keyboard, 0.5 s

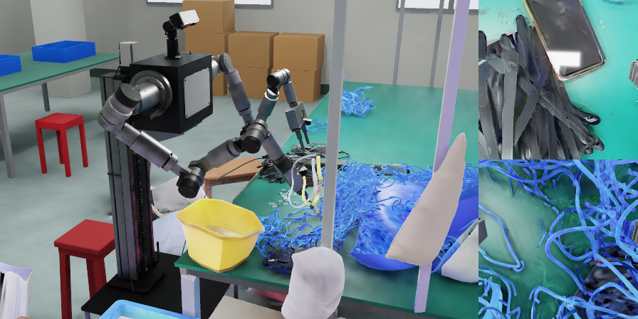R 214 702 1557, 51 84 20, 28 6 -96, 92. L 281 705 2118, 31 95 -10, -31 0 -95, 92. Camera 869, 0 34 94, 100 0 0

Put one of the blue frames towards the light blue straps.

R> d5 f62 w76 k6 q21 j5
